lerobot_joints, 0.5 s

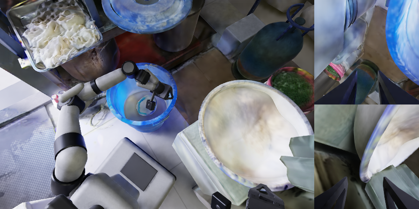R joints -151 96 -105 -112 -2 -14 -72, 300 -332 849, 66 -17 -73, 70 48 52, 48. L joints -42 48 -27 -104 -36 -55 -55, 494 70 576, 25 -52 -81, 5 85 -53, 28. Camera 216 -51 1324, 26 19 -95, 58 -81 0
{"right_j1.pos": -150.7, "right_j2.pos": 95.6, "right_j3.pos": -104.8, "right_j4.pos": -112.2, "right_j5.pos": -1.6, "right_j6.pos": -13.6, "right_j7.pos": -72.1, "right_grip.pos": 54, "left_j1.pos": -41.9, "left_j2.pos": 47.9, "left_j3.pos": -27.1, "left_j4.pos": -103.7, "left_j5.pos": -36.4, "left_j6.pos": -55.5, "left_j7.pos": -55.1, "left_grip.pos": 31}

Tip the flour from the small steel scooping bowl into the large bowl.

{"right_j1.pos": -150.7, "right_j2.pos": 95.6, "right_j3.pos": -104.8, "right_j4.pos": -112.2, "right_j5.pos": -1.6, "right_j6.pos": -13.6, "right_j7.pos": -72.1, "right_grip.pos": 56, "left_j1.pos": -36.3, "left_j2.pos": 46.6, "left_j3.pos": -25.5, "left_j4.pos": -102.0, "left_j5.pos": -43.1, "left_j6.pos": -56.5, "left_j7.pos": -55.4, "left_grip.pos": 30}
